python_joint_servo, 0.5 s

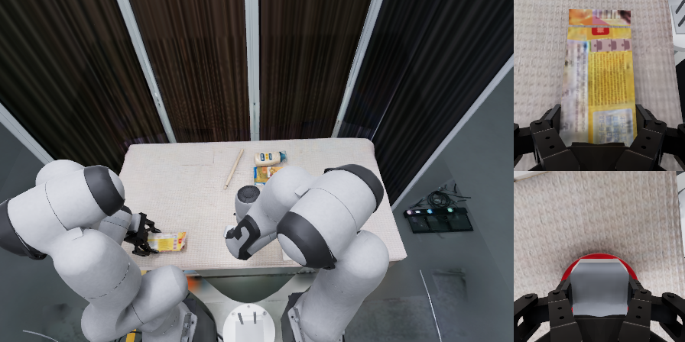R joints 55 2 -16 -165 6 168 92, 279 -34 40, 0 2 -100, -97 24 0, 48. L joints 26 9 2 -159 -47 142 118, 281 330 16, -1 -50 -86, -100 2 0, 68. Camera -159 -43 1137, 56 -3 -83, -5 -100 0
right.servo_j([0.958, 0.039, -0.279, -2.873, 0.113, 2.925, 1.600])
right.gripper.move(0.048)
left.servo_j([0.446, 0.154, 0.039, -2.780, -0.823, 2.483, 2.062])
left.gripper.move(0.068)

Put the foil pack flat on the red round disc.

right.servo_j([0.947, 0.055, -0.265, -2.908, 0.236, 2.984, 1.475])
right.gripper.move(0.009)
left.gripper.move(0.029)
